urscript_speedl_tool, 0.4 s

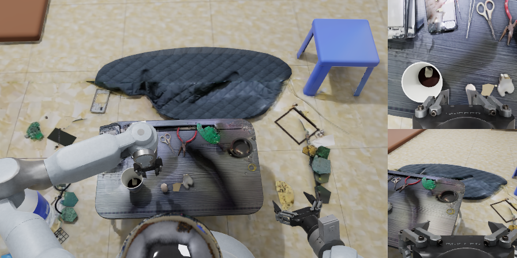R 299 1092 348, -23 59 77, 96 0 29, 102. L -143 1174 450, 0 100 3, 98 -1 20, 32. Camera 1542, 0 88 47, 100 0 0

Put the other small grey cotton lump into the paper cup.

speedl(in_tool([0.000, 0.000, 0.000, 0.00, 0.00, 0.00]), a=5) # right
rq_move(0) # right
speedl(in_tool([-0.040, 0.075, 0.107, 0.01, -0.04, 0.01]), a=5) # left
rq_move(171) # left
